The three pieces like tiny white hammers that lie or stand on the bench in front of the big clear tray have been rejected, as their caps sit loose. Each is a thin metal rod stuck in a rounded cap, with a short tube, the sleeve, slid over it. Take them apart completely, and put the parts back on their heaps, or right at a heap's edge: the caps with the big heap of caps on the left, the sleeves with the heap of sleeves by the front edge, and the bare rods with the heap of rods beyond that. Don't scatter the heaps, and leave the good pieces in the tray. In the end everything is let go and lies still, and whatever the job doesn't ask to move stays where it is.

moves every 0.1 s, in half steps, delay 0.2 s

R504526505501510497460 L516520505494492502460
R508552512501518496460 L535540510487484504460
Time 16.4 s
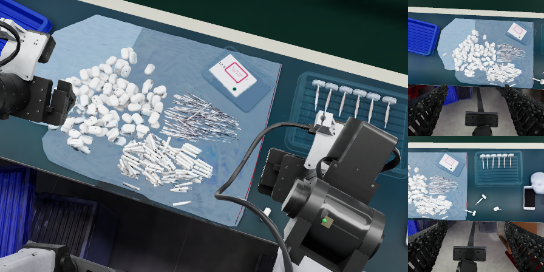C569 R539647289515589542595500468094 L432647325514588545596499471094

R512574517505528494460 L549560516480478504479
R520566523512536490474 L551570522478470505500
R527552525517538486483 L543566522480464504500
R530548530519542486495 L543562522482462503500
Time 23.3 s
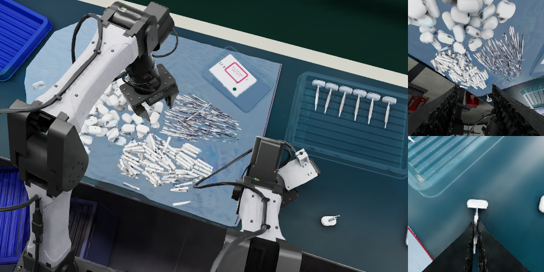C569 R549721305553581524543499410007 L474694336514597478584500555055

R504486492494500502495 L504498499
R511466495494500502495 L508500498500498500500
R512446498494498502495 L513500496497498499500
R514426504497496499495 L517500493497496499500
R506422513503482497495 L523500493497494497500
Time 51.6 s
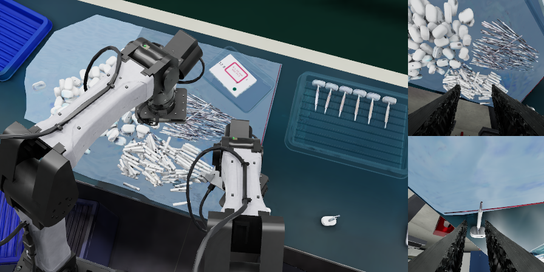C569 R526720289528594482556500583031 L477696334498600506600502496053

R504520507499504496495 L518482517520520492500
R504516507501504496494 L517484516517512493500
R502508508501502497494 L514486512513508494500
R502506506501500497494 L513486509513506494500
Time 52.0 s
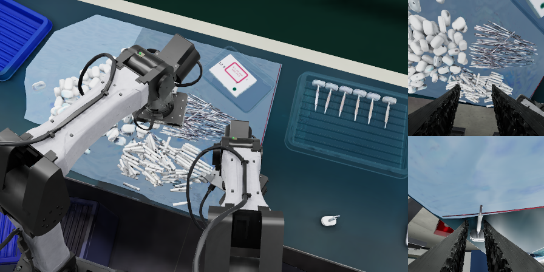C569 R526721289529594481557499582026 L477696335501599512598502482053

R501506504500500500494 L513486507510504493500
R499506503500500500494 L511486507510504493500
R498506501498500501494 L508488506507502496500
R496506499499500503494 L506496505
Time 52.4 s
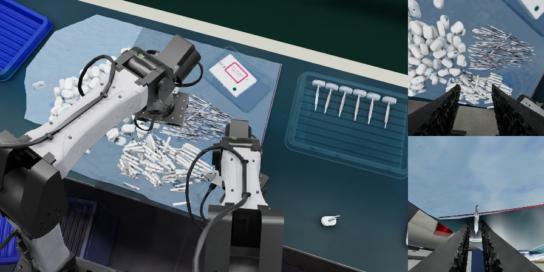C569 R527721290530594482557497582017 L478695335503599516598500479053

R495506497497500503494
R492506496497500505495
R492506496497500505495
R492506496
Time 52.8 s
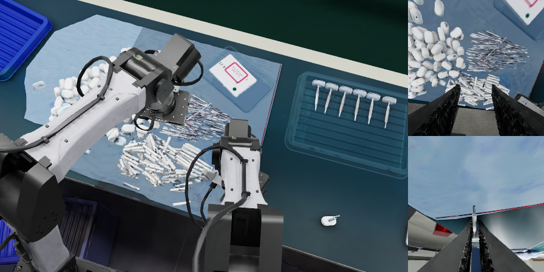C569 R528721290532593482557496582010 L479694336504598518598500479053

R492504494
R492506494
R492506494
R492506494497500505500
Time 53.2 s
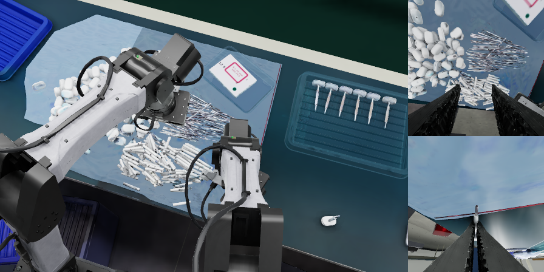C569 R528721291532593482557496582006 L479694336504598518598500479053

R497484490497500505495 L501504497500502500500
R504464486497500505495 L503504497502506499500
R507444483497502505495 L509504495506514498500
R511424482497504505507 L513502494508520498500
R505418494500516506500 L517496495513526494500
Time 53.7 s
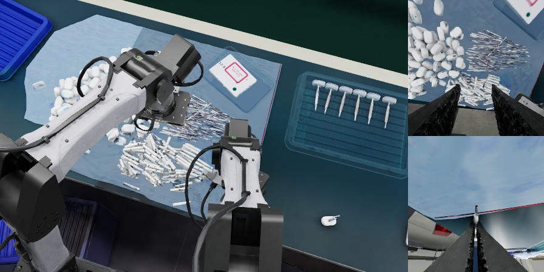C569 R528721290532593482557496582005 L479695336504598517597500478053

R497422505504528505500 L520488498517528493500
R492438507501540504500 L523484499516528491500
R486454502497550505500 L526484502518530490500
R483468499494556506500 L525488501516530491500
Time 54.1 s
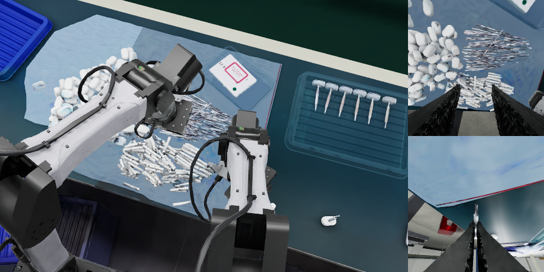C569 R530714292531593480564495577006 L480697334506598519594501467053

R482474497494558506500 L527490498515530489500
R482472497494560506500 L529488499515530487500
R481468500495562506500 L531486499515530487500
R482468502496562508500 L533486498514532485500
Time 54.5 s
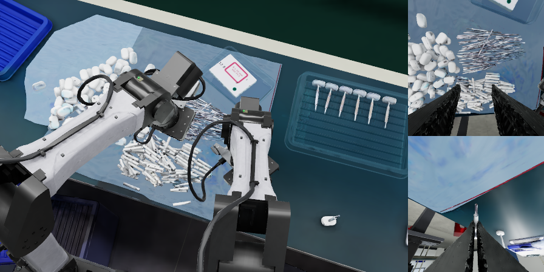C569 R529712297525593474582494557006 L482698333511596524588502453053

R481468500494562508500 L535486498514532483500
R479468500494562508500 L536486495511532482500
R480468502494562506500 L536486495511532482500
R477468501494560506500 L538484494511534482500
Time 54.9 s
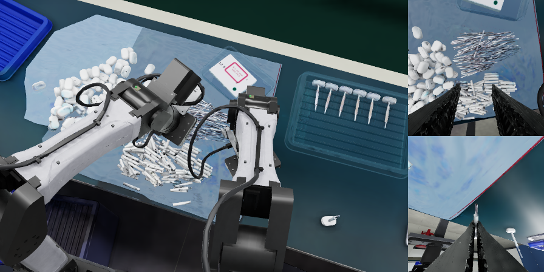C569 R528711300517594470594494535006 L484699332515595527582503443053

R477468501494560508500 L539486492511534480500
R479468500494562508500 L540484494511534480500
R480470502492562509500 L541484491511534480500
R478472505492562509500 L542482493512534477500
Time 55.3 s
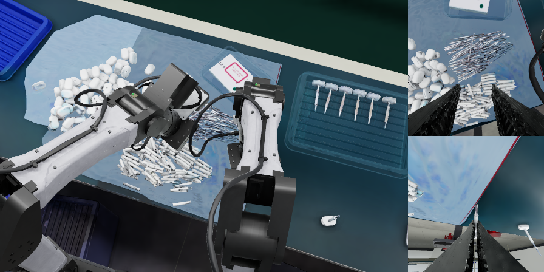C569 R527711304508594467600494508006 L486700331522593528574502433053

R476474505492562509500 L541482491512534477500
R476472505494562508500 L541482491509534476500
R476472505494562508500 L542480493509534476500
R477472507494562508500 L540480494509534476500
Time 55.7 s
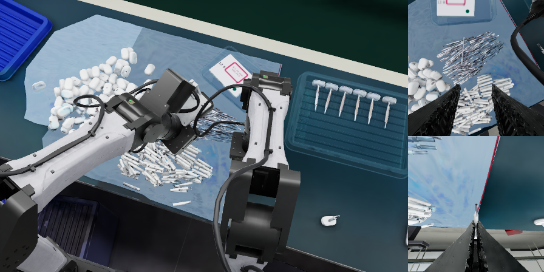C569 R525711308498594466598494480006 L489701330530591527564502423053

R478472509494562508500 L538480494509534476500
R478472511494562508500 L536478495509534476500
R478472511495562510500 L538478494509534476500
R479472513495562510500 L537478493509534474500
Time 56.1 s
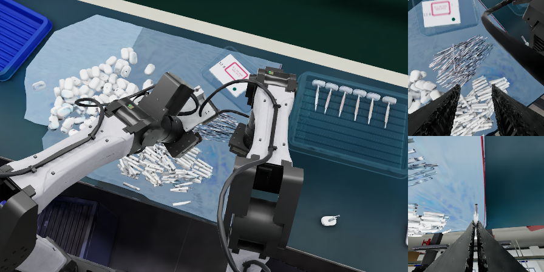C569 R524711311489594469588495453006 L492702328539589524552501415053

R479474513495562510500 L534478494507534475500
R480474517496562508500 L532478494507534475500
R481474520498562507500 L530478497507532475500
R484476528500562506500 L530482495505532475500
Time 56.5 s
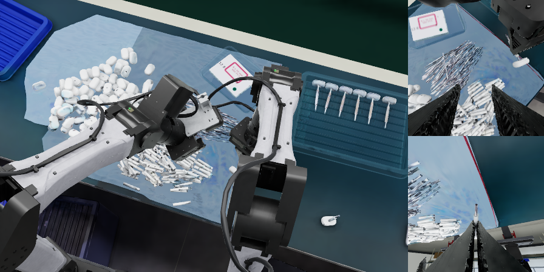C569 R522711314479594472569494428006 L496702326548586519537500407053

R485476534504562507500 L530486495503532476500
R487478538506562506500 L530488495502532474500
R487478538506562506500 L529492493501532477500
R486476536506562506500 L527498492499532477500
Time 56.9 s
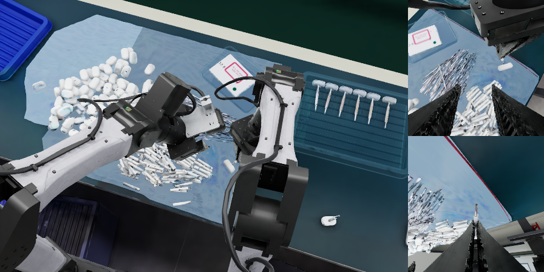C569 R521711317472593477547493412006 L499700325556582514524501403053

R487476533506562505500 L526504490497532478500
R487474527506556505500 L523506493496528480500
R487468527508552506500 L522504495497526482500
R490462522510536505500 L529514497497518484500
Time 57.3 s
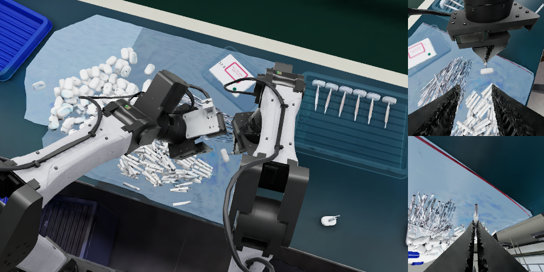C569 R520713321468593484524492403006 L502700324562578508512501401053

R493456517512524505500 L534522502496512487500
R493452513512512505500 L537524505496508487500
R494450508512508505500 L537524503496506489500
R493450504512504505500 L535518499496506489500
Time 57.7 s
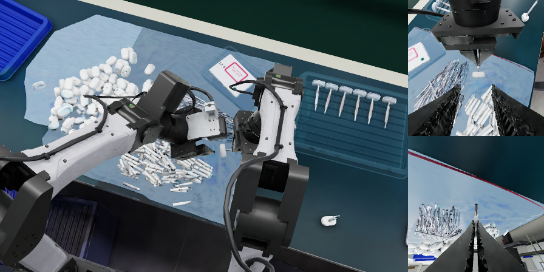C569 R519715323466593488508491401006 L504703324564577504506500400053

R493450504512504505500 L530510497496506489500
R495456504511502503500 L528510496495506489500
R498468501507502502500 L526512496495504491500
R499486496 L528516496493504492500
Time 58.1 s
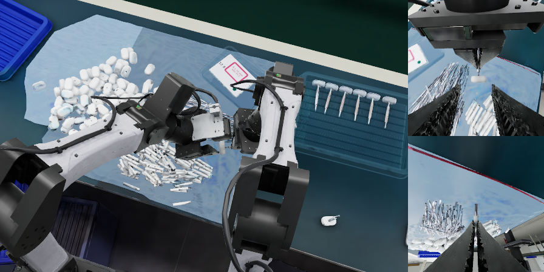C569 R518711324465593492506494400006 L506706325565576504505501400053

R500500494 L530516495493504492500
R500504494 L528516496493502492500
R500504494 L522510497493502492500
R500504494 L520504498493500492500
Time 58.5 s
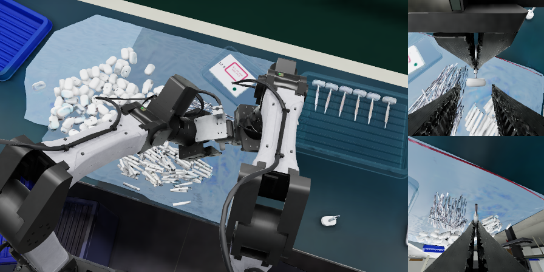C569 R518708325464593496505497400006 L508708325565576504504502400053

R500504494 L516504499493500492500
R498504494 L516504497491500492500
R498504494 L514506498491500492500
R499502496 L513506496492500494500
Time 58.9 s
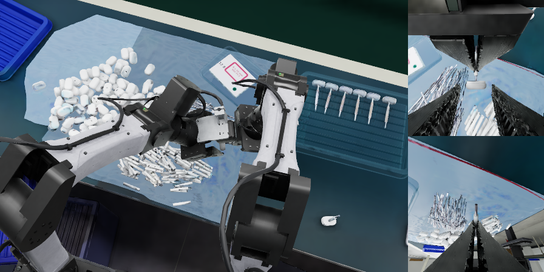C569 R518708325464593496505497400006 L509708325565575504503502400053

R499504496 L513504496494502494500
L511498496496502493500
L510494497496502495500
L506494498
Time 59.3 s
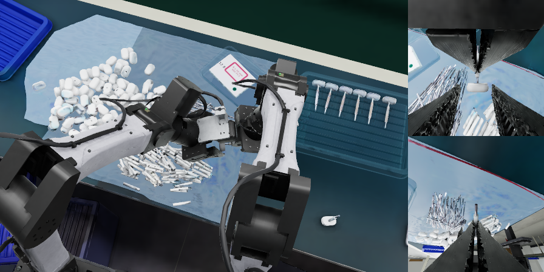C569 R518708324464593495505496400006 L510709325566575502504500400053

hold
hold
hold
hold
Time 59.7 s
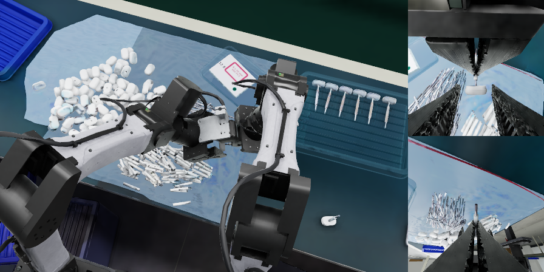C569 R518708324464593495505496400006 L511709324568574501503498400053

L503498503502500499495
L508498504502500499495
L507500502501500502494
L505498503500500500494
L501498504501498502494
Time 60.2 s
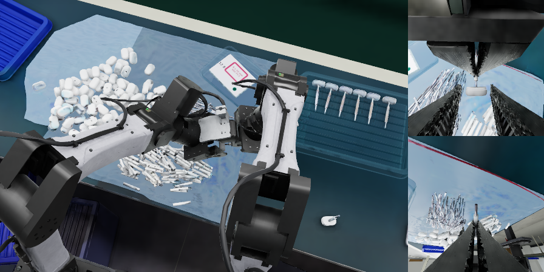C569 R518708324464593495505496400006 L511709324568573501503498400049

L496502501501498502494
L496502501501498502494
L496502501501498502494
L496502501501498502494
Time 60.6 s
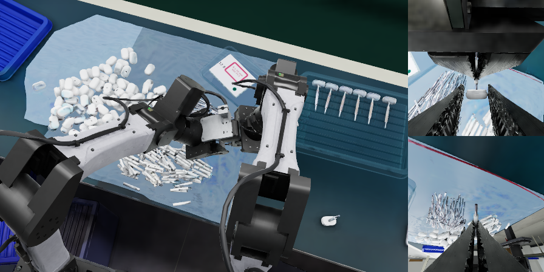C569 R518708324464593495505496400006 L512709324568573501503498400040

L496502501501498502494
L496502501501498502494
L497502503501498502495
L497502503
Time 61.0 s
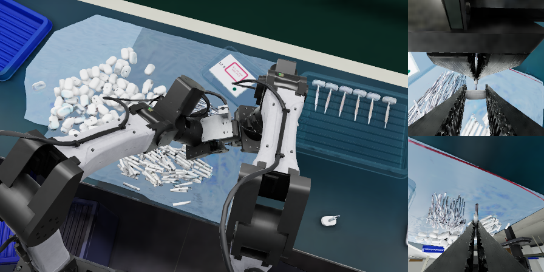C569 R518708324464593495505496400006 L512709324568573501503498400032

L497502503
L496502501501500502507
L490500501
L484500503
L467498502
L450496501
L426494510500500513500
L402490522501500523500
L405490523501502525500
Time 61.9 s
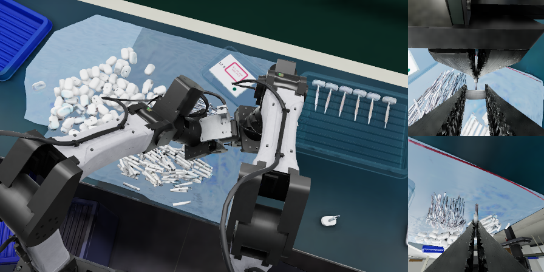C569 R518708324464593494505496400006 L509709325568574500503497400032

L412480525502506527500
L414472527503508529500
L410472528503508530500
L401484526501508531500
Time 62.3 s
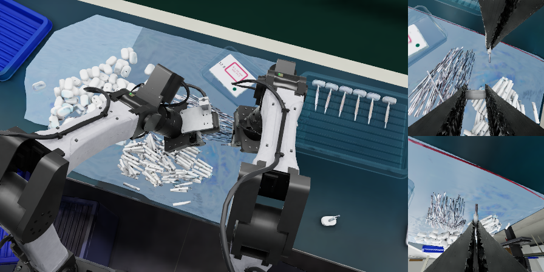C569 R518708324464593494505496400006 L496709331557582501506497400032

L395498518497508530500
L395506514494508529500
L395512514494508523500
L397518513493510519500
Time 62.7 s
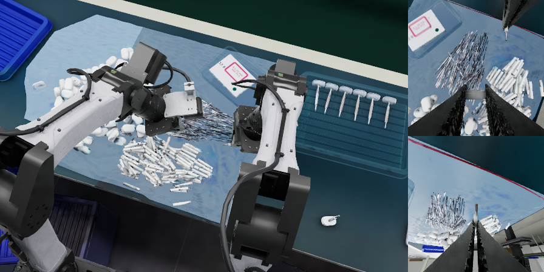C569 R518708324464593494505496400006 L485705337548588504507501400032

L399522512492510515500
L402520514491510513500
L404518515493510513500
L430512505494510508500
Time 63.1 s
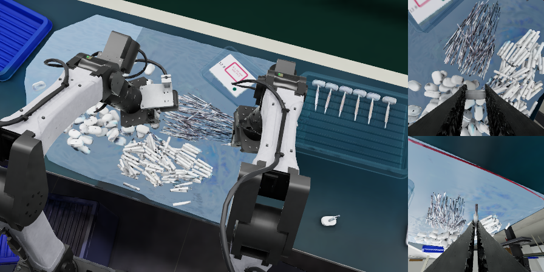C569 R518708324464593494505496400006 L470707342540592504507501400032

L460520492494510506500
L484530482492510502500
L490534482492508502500
L492536481492508500500
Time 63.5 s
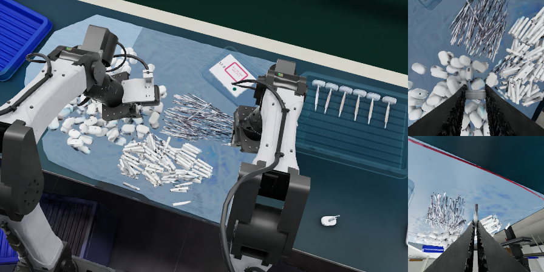C569 R518708324464593494505496400006 L460708346536593504506502400032

L492530481492506500500
L493524483494506500500
L493520483494506500514
L493518483494506500511
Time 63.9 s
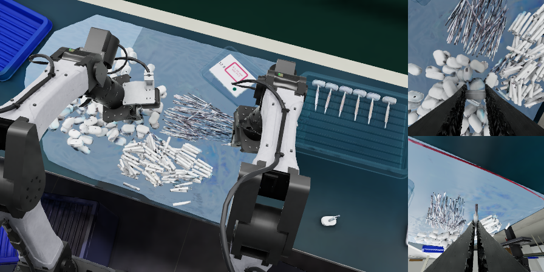C569 R518708324464593494505496400006 L460711346536593503505501400032

L493518483494506500506
L493518483494504500500
L493516485494504500500
L495510491
